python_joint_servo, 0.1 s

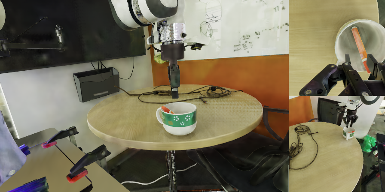R joints -57 18 39 -134 -21 146 -132, 490 -143 134, -1 0 -100, -78 -63 1, 36. Camera 49 -448 275, 67 70 -25, 70 -71 -11
arm.servo_j([-0.993, 0.317, 0.686, -2.343, -0.369, 2.550, -2.296])
arm.gripper.move(0.036)

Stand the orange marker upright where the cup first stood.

arm.servo_j([-1.031, 0.303, 0.701, -2.387, -0.378, 2.582, -2.403])
